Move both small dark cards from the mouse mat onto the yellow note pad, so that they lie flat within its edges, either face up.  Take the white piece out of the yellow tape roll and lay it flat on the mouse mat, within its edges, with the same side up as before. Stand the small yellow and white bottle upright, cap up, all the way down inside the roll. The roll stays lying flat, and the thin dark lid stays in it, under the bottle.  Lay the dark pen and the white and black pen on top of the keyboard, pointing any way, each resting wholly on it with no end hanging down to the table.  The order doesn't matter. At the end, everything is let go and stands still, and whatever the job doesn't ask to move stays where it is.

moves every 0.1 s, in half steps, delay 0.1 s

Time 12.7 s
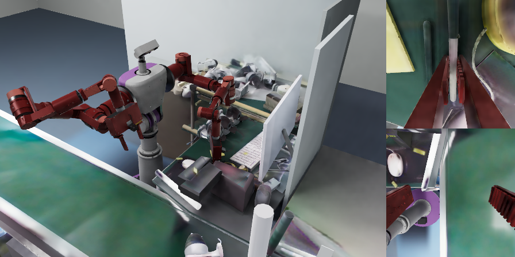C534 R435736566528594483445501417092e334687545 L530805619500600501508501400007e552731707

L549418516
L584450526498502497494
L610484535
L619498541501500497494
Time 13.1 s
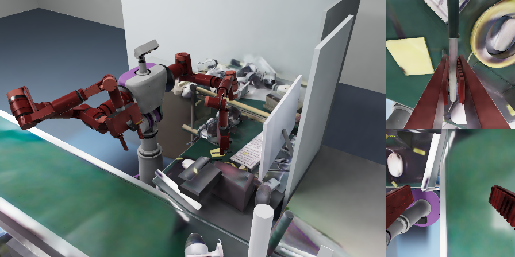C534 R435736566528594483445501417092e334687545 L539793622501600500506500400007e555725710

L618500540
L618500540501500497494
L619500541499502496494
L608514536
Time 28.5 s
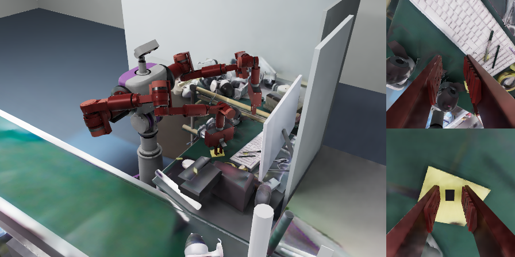C534 R536806639500600499415499447025e465701591 L585757669505600501505500400024e573712752

hold
R500482500
R500462500
R506450470500482500500
R512448439500464500500e487498458
R519470406500448500500e486518440
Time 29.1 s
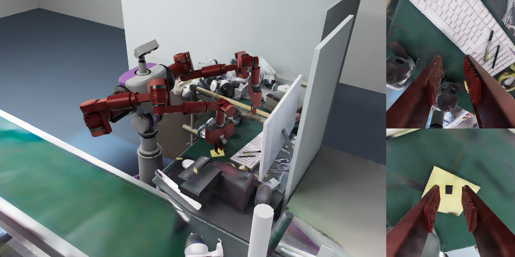C534 R537798635500600499421499439025e463699589 L585757669505600501505500400024e573712752

R524494384500436500500
R523504379500436500500
R520504386500438500500
R515504418500458500500
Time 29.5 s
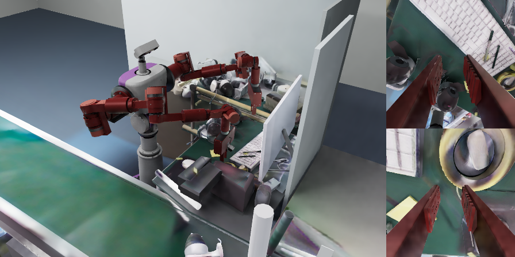C534 R542796612500600499458499409025e460702578 L585757669505600501505500400024e573712752

R509502448501476502500
R503500476501488502500
R499502496
hold
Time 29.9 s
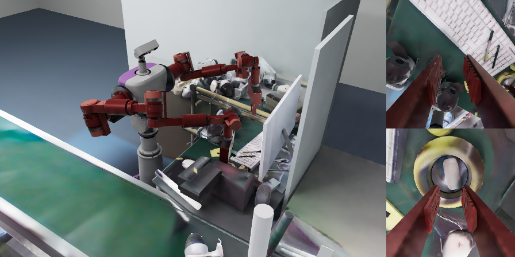C534 R543796602500600499474499403025e459705574 L585757669505600501505500400024e573712752

hold
R503504498500490500500
R508508497500480500500
R509512496500478500500
R509514496500476500500
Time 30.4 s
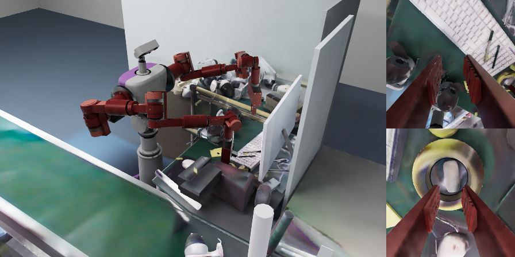C534 R544797602500600499483499401025e460706574 L585757669505600501505500400024e573712752

R508516497500480500500
R506516498500486500500
R504516499500492500500
R502516499
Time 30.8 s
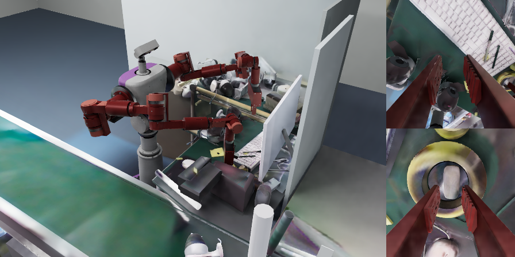C534 R545800601499600499496499400025e461708575 L585757669505600501505500400024e573712752

R500518500
R500518500e502520492
R500516500e502520492
R499516503
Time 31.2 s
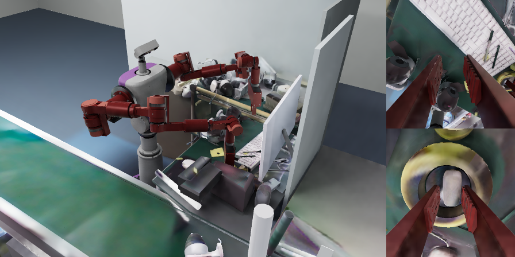C534 R546804601500600499497499400025e462711574 L585757669505600501505500400024e573712752

R498510501
hold
hold
hold
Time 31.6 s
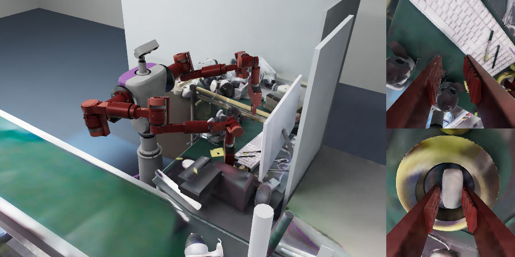C534 R546805602500600499497499400025e462712574 L585757669505600501505500400024e573712752

R500500500500500500485
R502500499500500500485
R500500500500502500491
R500500500500500500492
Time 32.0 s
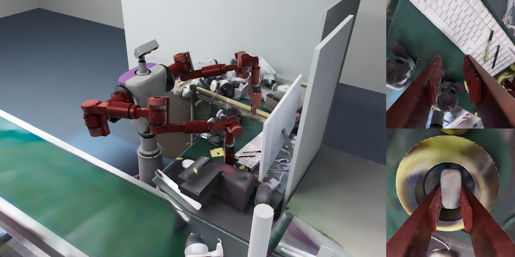C534 R546805601500600499497499400020e462712574 L585757669505600501505500400024e573712752

R500500500500500500491
hold
hold
hold
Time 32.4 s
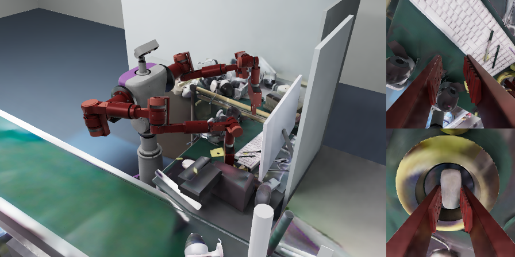C534 R546805601500600499497499400020e461712574 L585757669505600501505500400024e573712752

hold
R500472500
R497446499
R468432507
R443428512
R410456516
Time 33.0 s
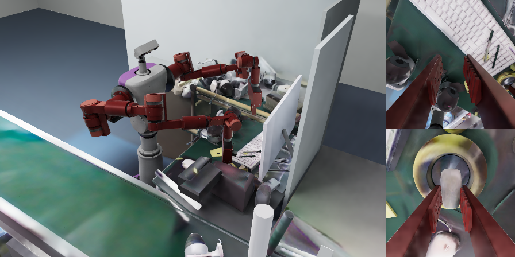C534 R541795602500600499496499400020e458706571 L585757669505600501505500400024e573712752

R387486522
R378498511
R379496499500502500490
R381496476500520500490
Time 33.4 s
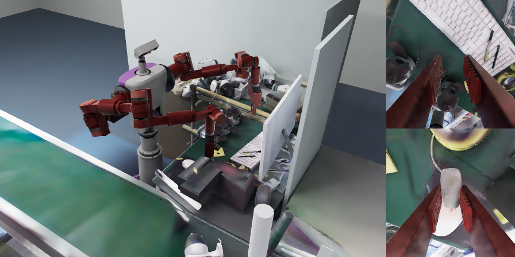C534 R518792606500600499496499400020e444695558 L585757669505600501505500400024e573712752

R384498459499536498490
R390498446499538498490
R393498439500538500490
R423526453500528500490
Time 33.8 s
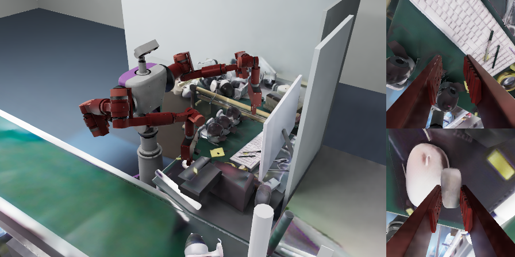C534 R494792598500600499472499404020e427688547 L585757669505600501505500400024e573712752

R451554470500518500490
R478558486500508500490
R492552496
R499536498
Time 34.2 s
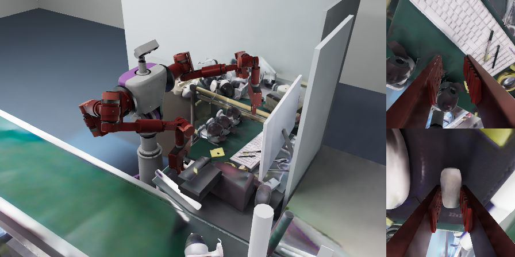C534 R485801592500600499461498408020e419689541 L585757669505600501505500400024e573712752

R500522500
R500508500
hold
hold
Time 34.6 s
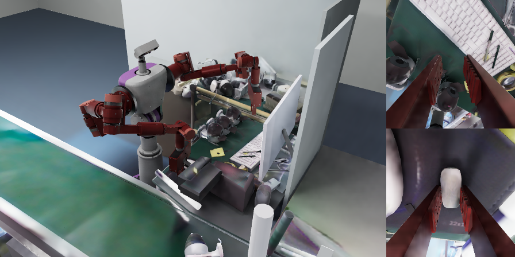C534 R485805592500600499461499408020e421691541 L585757669505600501505500400024e573712752

hold
R500500500500500500524
R500500500500500500524
R500500500500500500510
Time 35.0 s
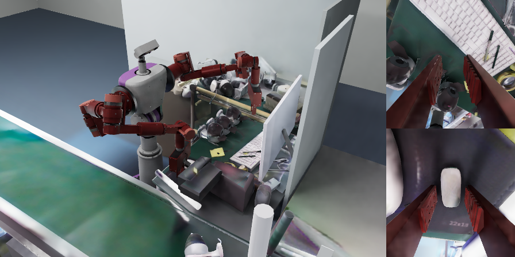C534 R485805592500600499461499408038e421691541 L585757669505600501505500400024e573712752

hold
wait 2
R500484500
R500468500
R499444510500492500500
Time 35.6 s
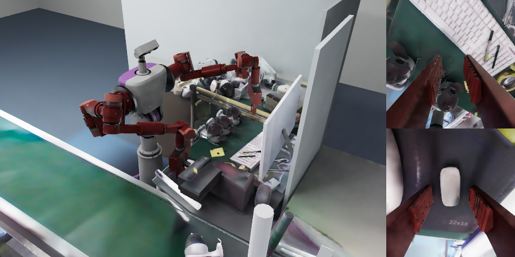C534 R485804592500600499461499408043e421690541 L585757669505600501505500400024e573712752

R497426521502484499500
R495452537502462499500
R495484547500442500500
R493498550500438500500
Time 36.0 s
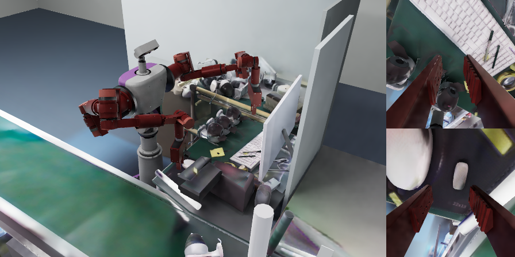C534 R484792597500600499481499402043e419686542 L585757669505600501505500400024e573712752

R494502552500442500500
R494504538500460500500
R497502524500476500500
R499500510500488500500
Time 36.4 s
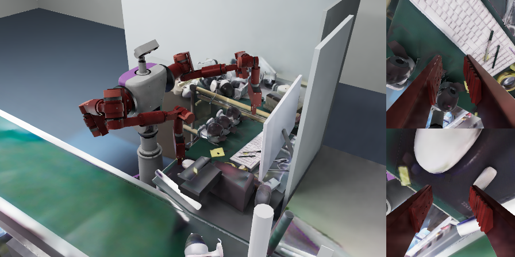C534 R483793606500600499515499401043e423687545 L585757669505600501505500400024e573712752

hold
hold
hold
R501522502500496500484
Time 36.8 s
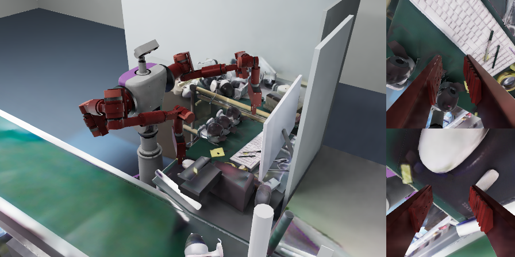C534 R483793607500600500520500402043e424688545 L585757669505600501505500400024e573712752

R502544503500492500484
R502552503500496500494
R500552500
R498530501
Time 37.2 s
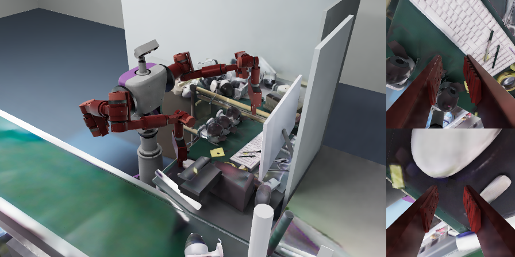C534 R483801607500600499524499403029e427691545 L585757669505600501505500400024e573712752

R498508501
hold
hold
R500506500
R500512500
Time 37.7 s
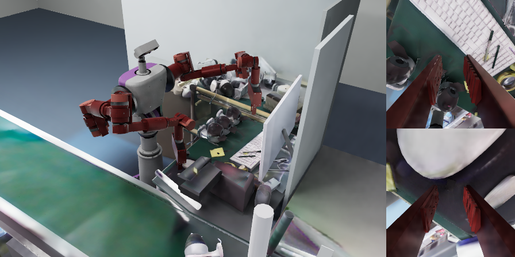C534 R483804607500600499523499403029e428692545 L585757669505600501505500400024e573712752

R500512500
R500510500
R500508500
R500508500
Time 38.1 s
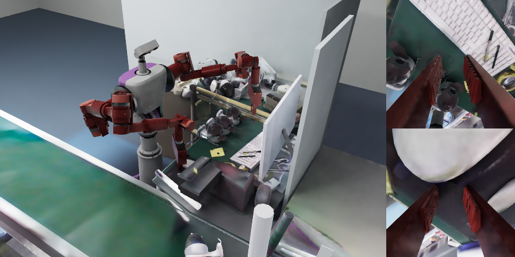C534 R483806607500600499524499403029e429693545 L585757669505600501505500400024e573712752

R500506500
hold
hold
hold
R500500500500500500472
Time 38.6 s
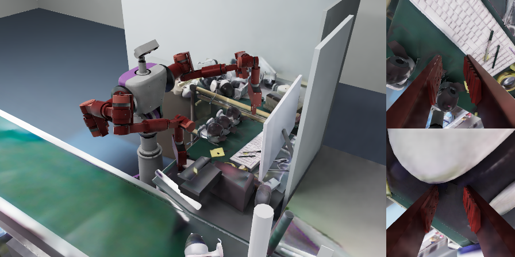C534 R483806608500600499524499403029e429694545 L585757669505600501505500400024e573712752

R500498500500500500472
R500498500500500500492
R500500500500500500492
R500500500500500500492
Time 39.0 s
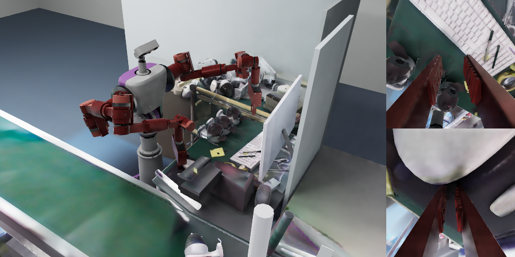C534 R483806608500600500524500403010e429693545 L585757669505600501505500400024e573712752

hold
R500472500
R500446500
R521436517500516500492
R544438533500530500492
R571464556500546500492
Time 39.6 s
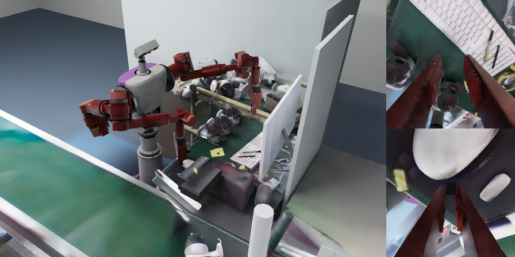C534 R485797609499600499515499401009e430690548 L585757669505600501505500400024e573712752

R586490568500560500492
R589502576500562500492
R589502576500564500492
R590502577500564500492
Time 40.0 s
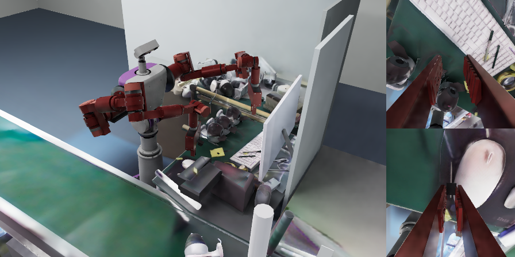C534 R503794623500600499471499404009e443688562 L585757669505600501505500400024e573712752

R590502575500562500492
R589502576500562500492
R589502576500564500492
R569526560500550500492
